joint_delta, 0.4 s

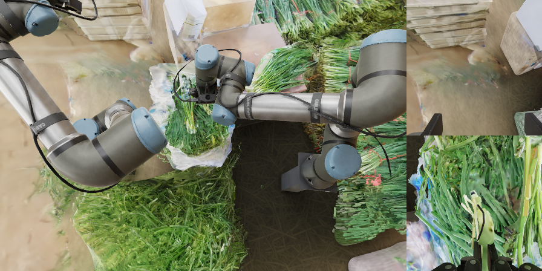R joints -10 -105 -103 -63 88 -110, 233 48 138, 0 0 -100, -17 99 0, 10. L joints -45 -53 -110 -86 73 40, 366 536 430, 47 2 -88, 2 -100 -1, 87. Camera -248 19 1099, 32 2 -95, 10 -99 1

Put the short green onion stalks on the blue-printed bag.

R500479480540500500490
